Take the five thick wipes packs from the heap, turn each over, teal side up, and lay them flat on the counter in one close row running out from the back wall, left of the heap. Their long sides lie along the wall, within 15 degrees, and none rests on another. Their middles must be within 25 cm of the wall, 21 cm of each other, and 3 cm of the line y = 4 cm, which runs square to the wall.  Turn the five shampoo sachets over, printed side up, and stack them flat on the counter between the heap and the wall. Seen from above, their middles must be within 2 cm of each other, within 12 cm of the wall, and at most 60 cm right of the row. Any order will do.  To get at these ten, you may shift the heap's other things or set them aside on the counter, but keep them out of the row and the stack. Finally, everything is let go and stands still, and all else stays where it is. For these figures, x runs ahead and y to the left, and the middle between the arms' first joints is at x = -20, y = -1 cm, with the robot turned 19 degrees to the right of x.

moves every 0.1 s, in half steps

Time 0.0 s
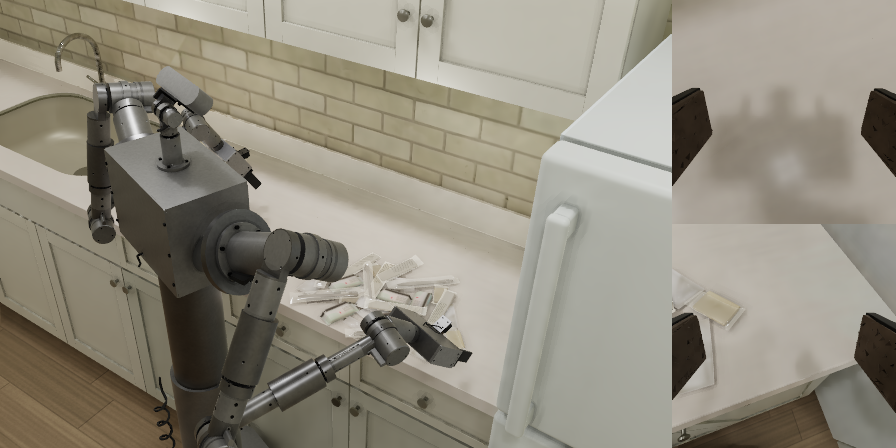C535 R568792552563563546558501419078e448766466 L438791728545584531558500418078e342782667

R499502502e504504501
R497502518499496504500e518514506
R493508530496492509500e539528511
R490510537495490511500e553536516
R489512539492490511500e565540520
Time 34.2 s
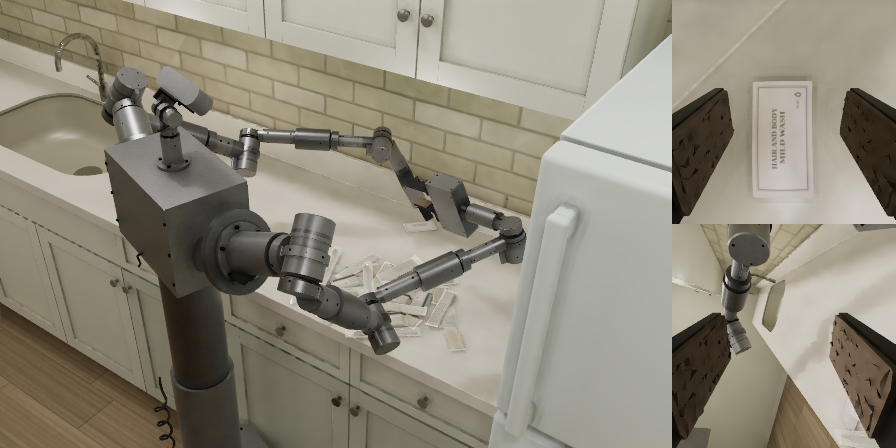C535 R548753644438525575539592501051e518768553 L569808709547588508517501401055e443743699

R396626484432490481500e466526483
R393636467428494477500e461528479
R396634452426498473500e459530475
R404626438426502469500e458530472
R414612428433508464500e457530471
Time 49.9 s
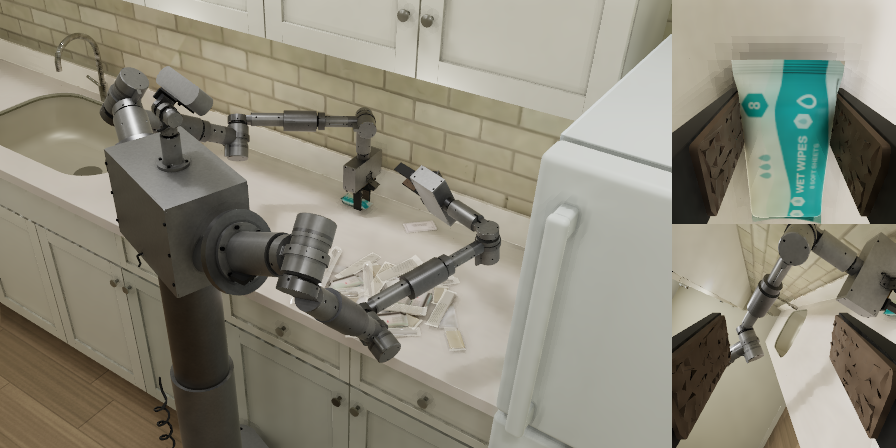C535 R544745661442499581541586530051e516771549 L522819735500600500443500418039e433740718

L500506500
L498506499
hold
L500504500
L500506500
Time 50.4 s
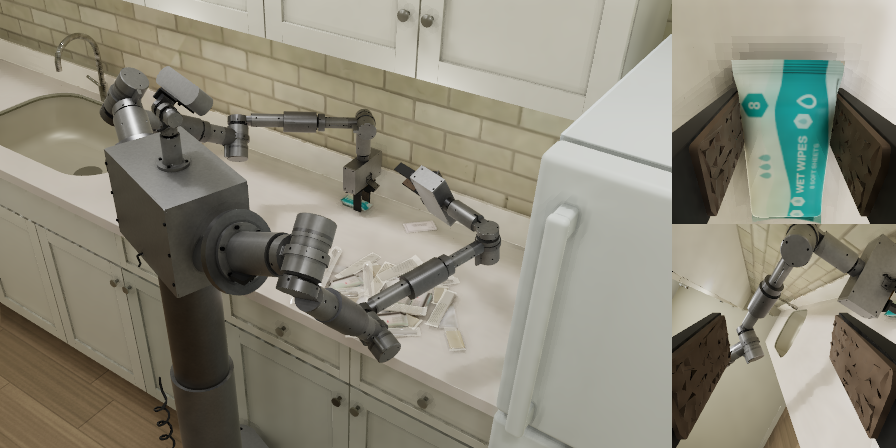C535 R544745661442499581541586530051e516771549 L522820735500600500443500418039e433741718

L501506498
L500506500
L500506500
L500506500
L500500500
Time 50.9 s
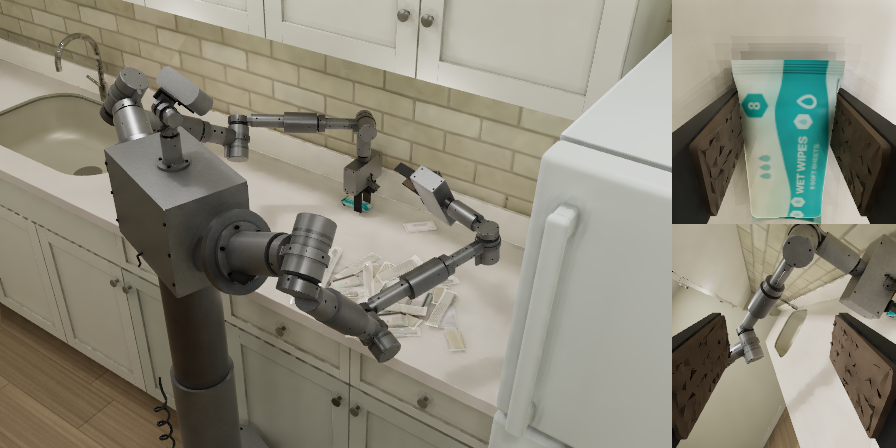C535 R544745661442499581541586530051e516771549 L523821735500600500443500418039e434741717

L500500500
hold
hold
L500498500
L500494500
L500496500500500500514
L500498500500500500506
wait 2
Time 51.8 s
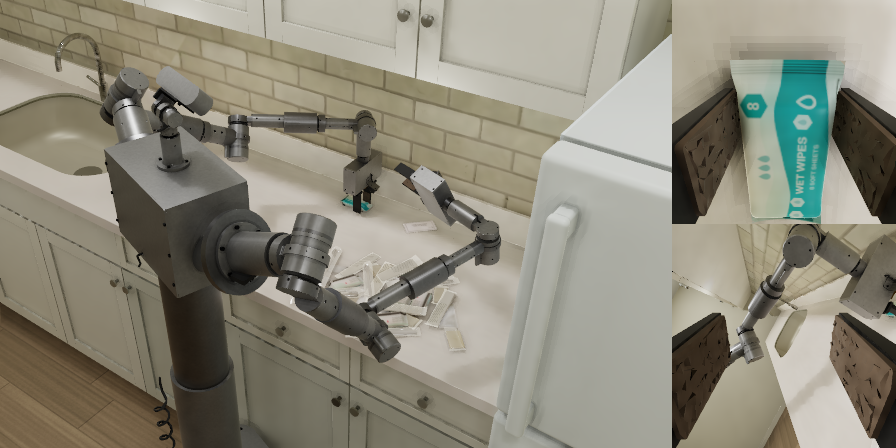C535 R544745661442499581541586530051e516771549 L522821735500600500443500418046e433741717

hold
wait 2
L500480500
L500460500
L500448500
L502442501
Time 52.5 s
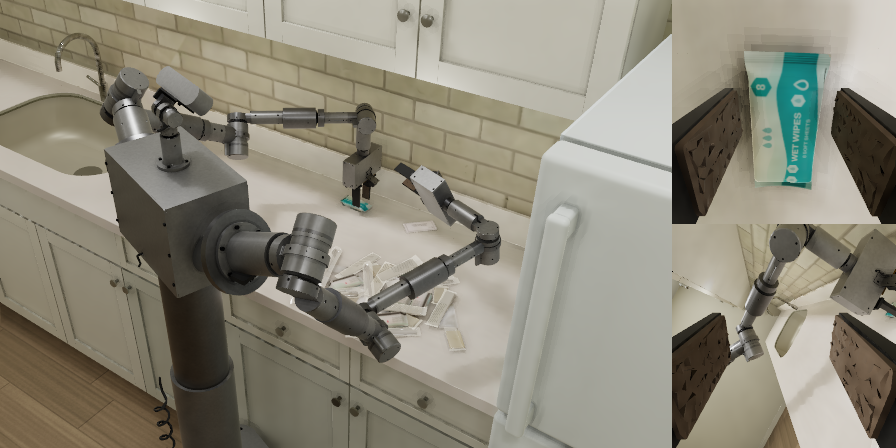C535 R544745661442499581541586530051e516771549 L522813735499600500442500418046e433739719

L502466501
L502490501
hold
hold
hold
R492504501497498500500e499500502
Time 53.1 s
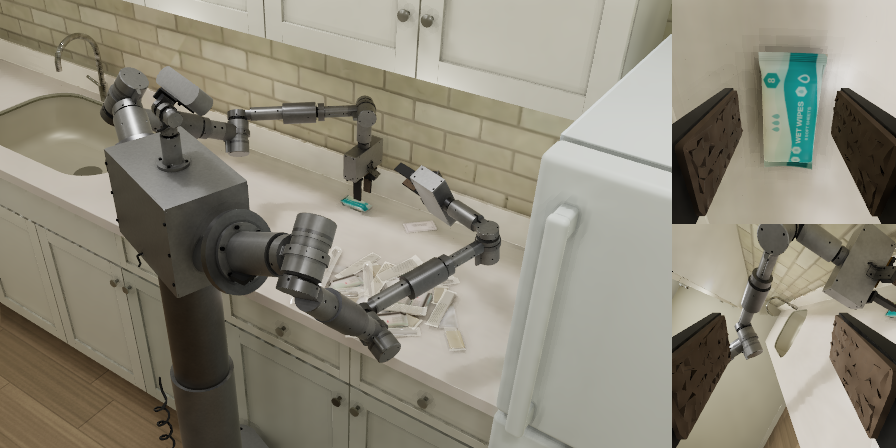C535 R544746661442500581540587529051e516771549 L522809735500600501442501418046e433738720

R473520507486494499500e498500503
R447542511474490498500e495498506
R423560514464486496500e493498510
R409578510450484494500e491496513
R403592504441484489500e490494517
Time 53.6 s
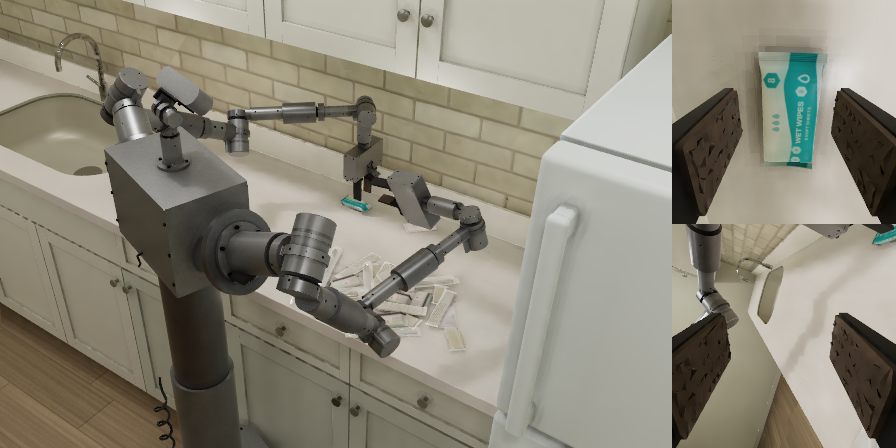C535 R526762663433527569541591503051e514771551 L522809735500600501442501418046e433738720

R406604494435488485500e488496516
R414608482430496481500e485496517
R430608471429502476500e484496515
R447604461431508470500e485496517
R467592454434516465500e485496517
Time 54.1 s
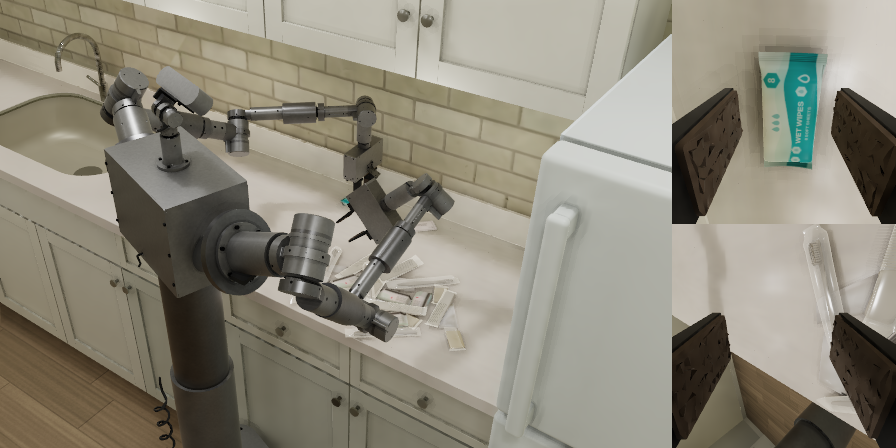C535 R507790656445576535556565448051e511769556 L522809735500600501442501418046e433738720

R485578452439524461500e485496517
R500562453446528458500e487496515
R512546457457528457500e488496513
R518530461466530458500e490496510
R522518466474528461500e493496510
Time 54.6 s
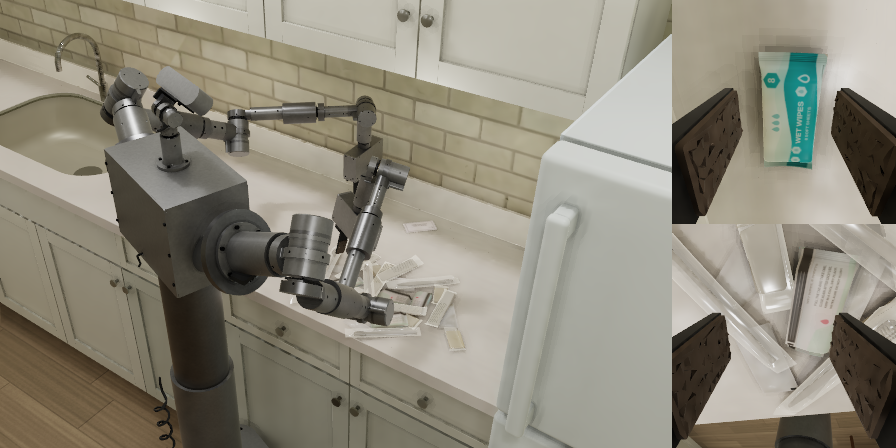C535 R509803644484598506551514415051e508769559 L522809735500600501442501418046e433738720

R520508475482524467500e493496510
R516502482488518476500e495498506
R510500490495510486500e498498503
R502498497499504494500e499500502
hold
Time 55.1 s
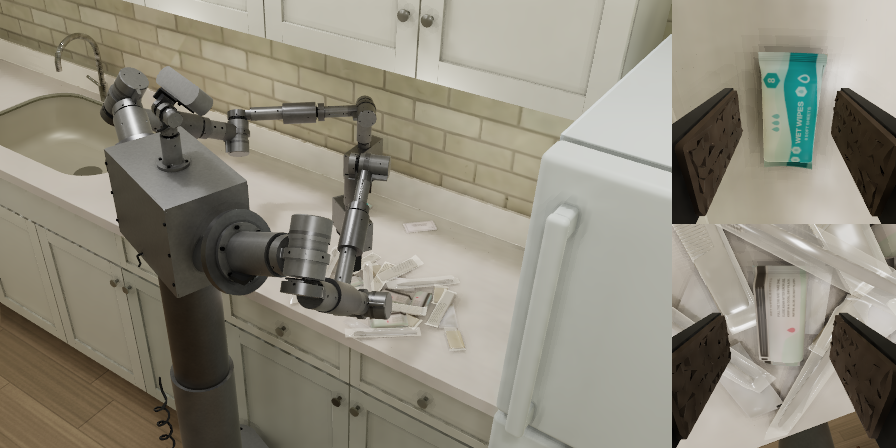C535 R511803641500600500542500409051e507769560 L522809735500600501442501418046e433738720

hold
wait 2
R491528496e491510489
R469576485500496500500e474532464
R461584479e468534459
R478544486e481518479
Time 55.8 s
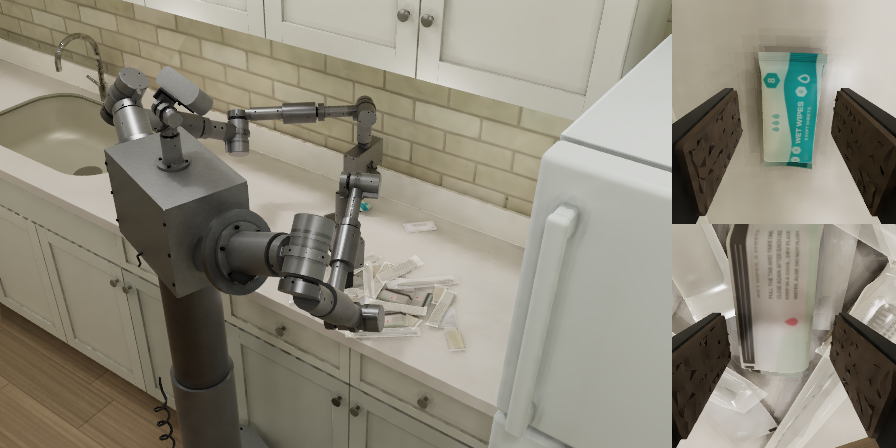C535 R506815638500600499544500410051e503773555 L522809735500600501442501418046e433738720

R495510496
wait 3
R500504500
R499508502
R500500500
R500500500
R500502500
R500498500
R500496500
R500496500
hold
R500468500
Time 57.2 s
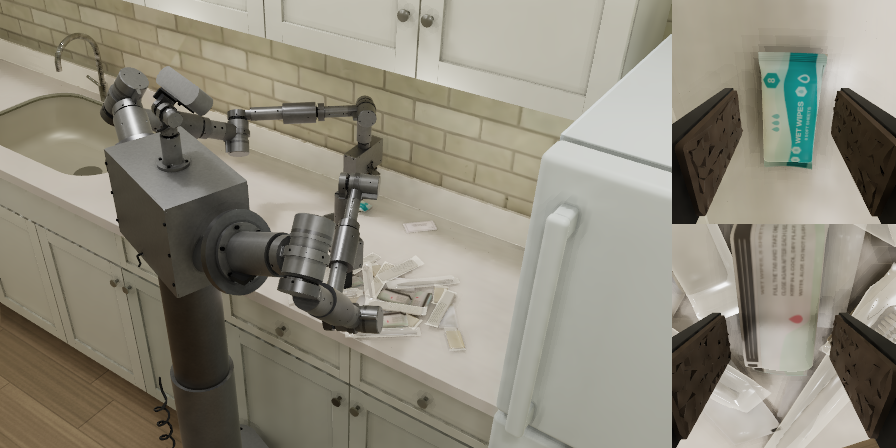C535 R506815637500600500544500410051e502773555 L522809735500600501442501418046e433738720

R500440500
R502428501
R500428500
R499458502
R499488502
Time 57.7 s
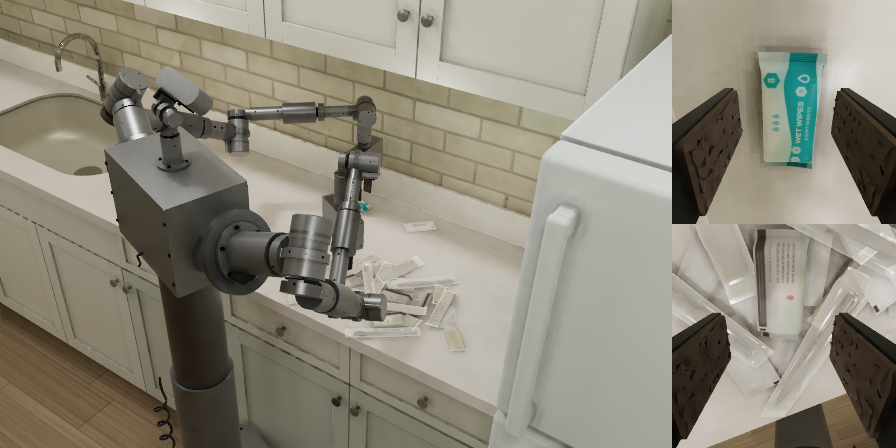C535 R506800638500600500544500410051e504770559 L522809735500600501442501418046e433738720

hold
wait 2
R510530507e502504494
R527590514e501514478
R527604510e499518474
R514556501e499510487
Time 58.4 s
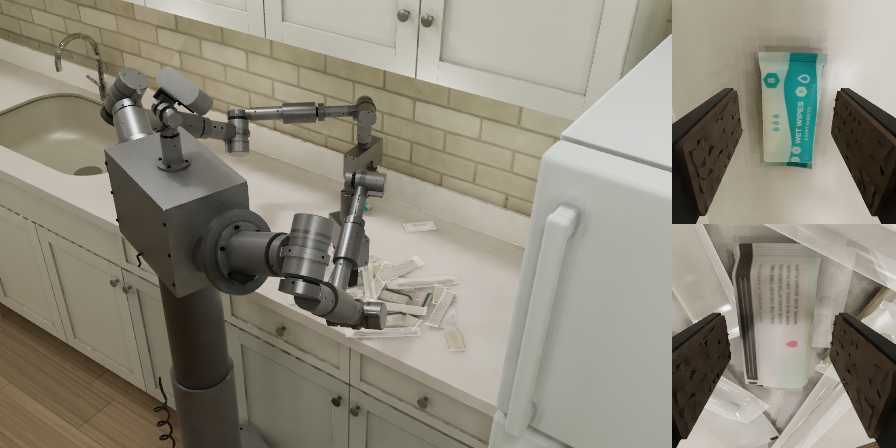C535 R510815639500600499543500410051e504772556 L522809735500600501442501418046e433738720

R503510500
hold
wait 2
R499504502
R498506503
R498506503
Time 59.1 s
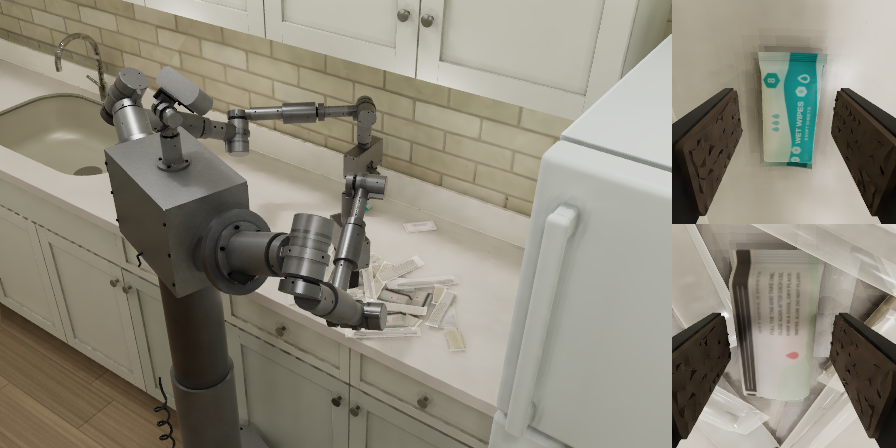C535 R510817640500600500543500410051e504772555 L522809735500600501442501418046e433738720

R498506503
R499508502
R500508500
R500508500
R499504502
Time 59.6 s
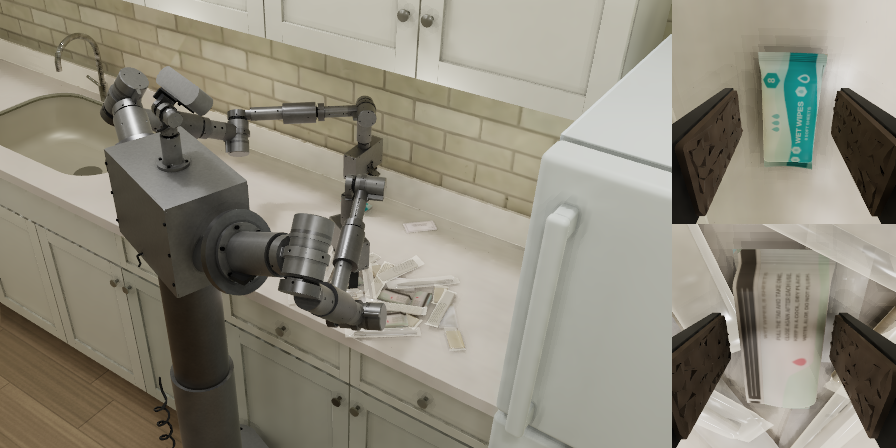C535 R510818640500600500544500410051e504772555 L522809735500600501442501418046e433738720

R500502500499502502495
R500500500500502500495
R500500500500500500493
R500500500500500500493e510498500
R500500500500500500493
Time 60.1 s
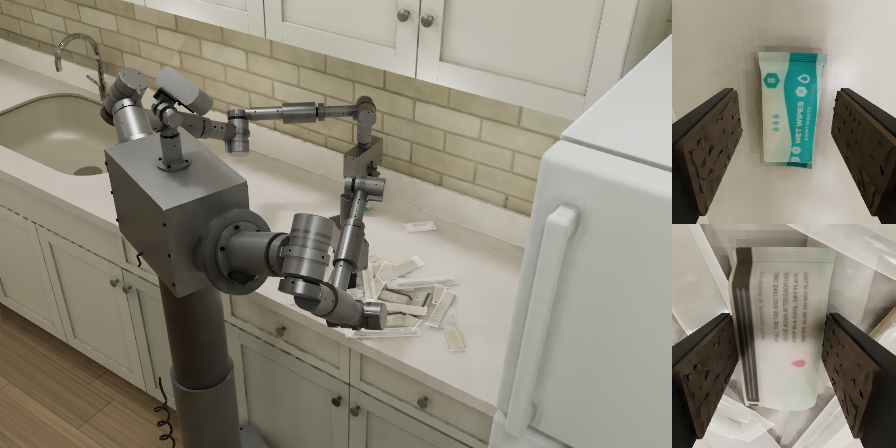C535 R509819640499600499543500410041e504772555 L522809735500600501442501418046e433738720

R500500500500500500493
R500500500500500500493
R500500500500500500493
R500500500500500500493
R500500500500500500495
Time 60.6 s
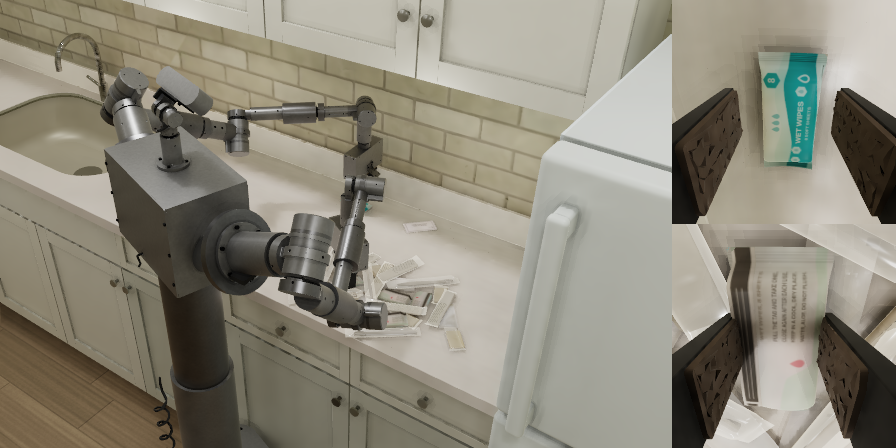C535 R509819640499600499543500410036e505772555 L522809735500600501442501418046e433738720

R500500500500500500495
R500500500500500500506
hold
hold
hold
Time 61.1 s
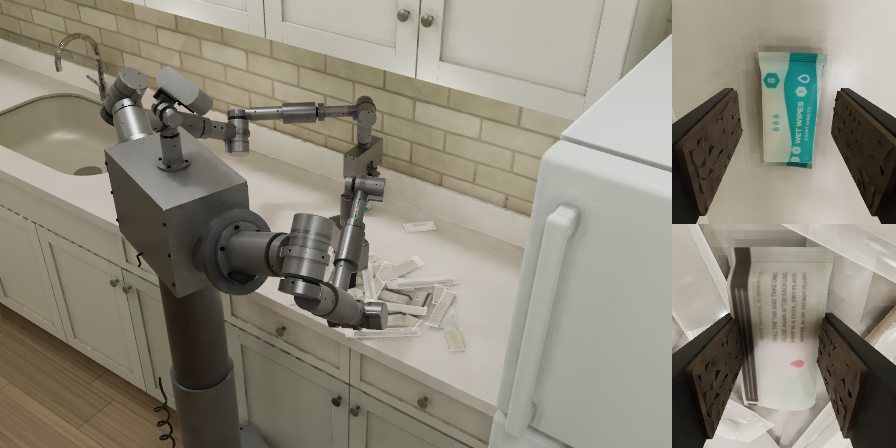C535 R509819640499600499543500410036e505772555 L522809735500600501442501418046e433738720

R494494498 L500500500500500500517
R489488495 L500500500500500500517
R492482497 L499500502500500500505
R498480499
R500478500
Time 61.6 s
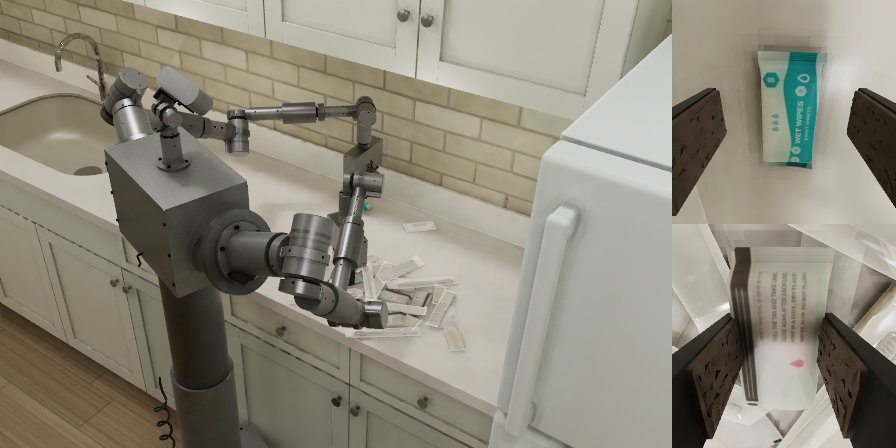C535 R508815639500600499543500410036e505772556 L522809735500600501442501418063e433738720

R500472500
R500474500
R508478506508498503500 L500492490492496497500
R516480509516494505500 L499484477484494495500
R526474512525492506500 L497476463475492494500
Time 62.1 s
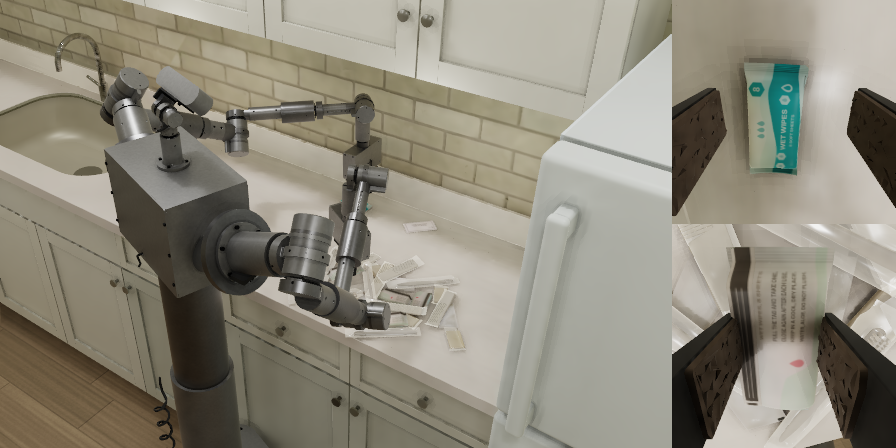C535 R510808641497600508546508412036e506772554 L522807731502600492445495417063e431739721

R533468516530490509500 L496468458469488492500
R537464517533488509500 L496466455467488491500
R535464516533488509500 L496466458467488491500
R534464517533490509500 L496468455465488490500
R534462517533490509500 L496468455465488490500
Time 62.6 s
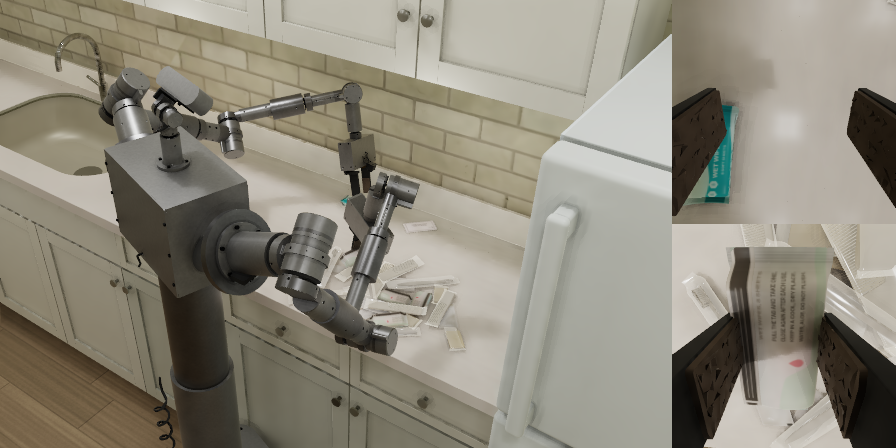C535 R518798646486592537554538425036e510776545 L522799719513592463453473416063e425743725

R534462517533488512500 L496468455467488491500
R533462519533488512500 L498466454467488491500
R533464519533490509500 L498466454467488491500
R533464519533490509500 L498466454467486491500
R532462521532490511500 L500466456464488491500
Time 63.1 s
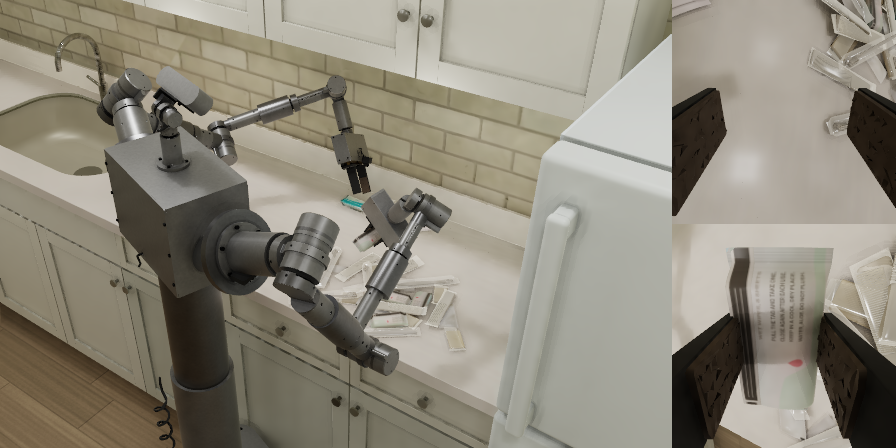C535 R527788652473575561556563447036e511779538 L521789707526575439459452423063e418751724

R532460521533490512500 L500468456464488491500
R531460522535488510500 L501466454467488491500
R531462522533488509500 L501466454467488491500
R528462526532490511500 L503466455465488490500
R528462526533490512500 L503468455465488490500
